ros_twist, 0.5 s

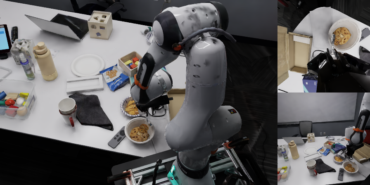R 359 44 102, -11 -5 -99, 8 99 -6, 26. Camera -365 333 1159, 62 -20 -76, -29 -96 1

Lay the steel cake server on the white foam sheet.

twist: {linear: {x: 0.032, y: 0.015, z: -0.001}, angular: {x: 0.05, y: -0.04, z: -0.07}}
gripper: {position: 0.025}
